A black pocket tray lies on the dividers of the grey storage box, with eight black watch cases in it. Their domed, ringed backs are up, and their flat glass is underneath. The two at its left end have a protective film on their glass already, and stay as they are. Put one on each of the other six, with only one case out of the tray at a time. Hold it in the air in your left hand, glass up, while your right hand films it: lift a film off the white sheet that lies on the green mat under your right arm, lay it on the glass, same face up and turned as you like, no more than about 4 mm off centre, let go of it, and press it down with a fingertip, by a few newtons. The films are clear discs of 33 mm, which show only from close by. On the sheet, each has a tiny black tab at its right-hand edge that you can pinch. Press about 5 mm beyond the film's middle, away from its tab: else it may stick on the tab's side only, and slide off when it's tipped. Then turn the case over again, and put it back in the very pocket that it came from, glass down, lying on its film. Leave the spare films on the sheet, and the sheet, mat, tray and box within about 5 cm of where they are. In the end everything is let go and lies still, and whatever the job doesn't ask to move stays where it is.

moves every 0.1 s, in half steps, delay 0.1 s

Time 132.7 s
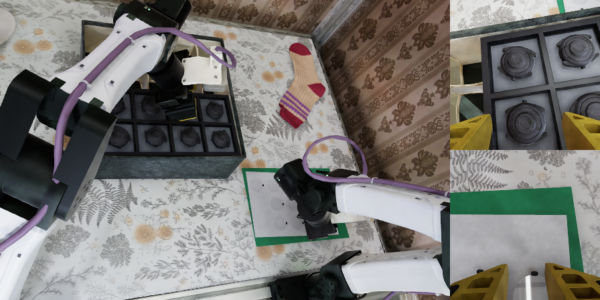C556 R638676312566574515517505402025 L546648355566575508508505400049

R501504496496500497500 L499526506496494501500
R501506494495500497500 L499526504496494501500
R504508493491500496500 L499528504495494503500
R504508491489500496500 L499528504495494503500
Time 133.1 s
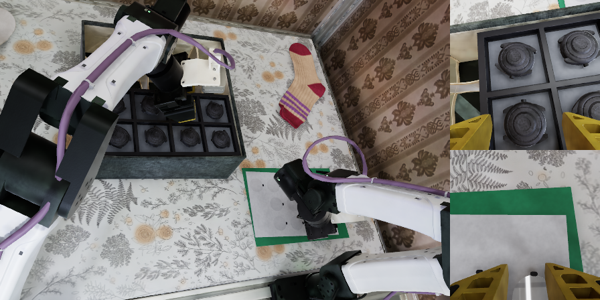C556 R638676312566574515517504402025 L546651355565575507508503400049

R504508491489500494500 L499524504496494501500
R504508491491500496500 L499522504498494502500
R504508491491500496500 L499522504498494502500
R504508493491500496500 L497522504498494502500
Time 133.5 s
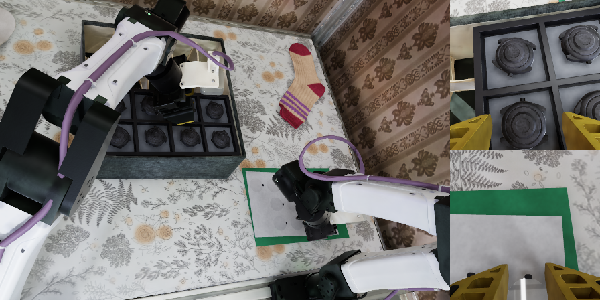C556 R639677311567573512517501401025 L546652355565576506508502400049

R504508493491500496500 L497526504495494503500
R501506494493500496500 L498528502495494503500
R501504496 L498528502495494503500
R501504496 L498524502495494503500
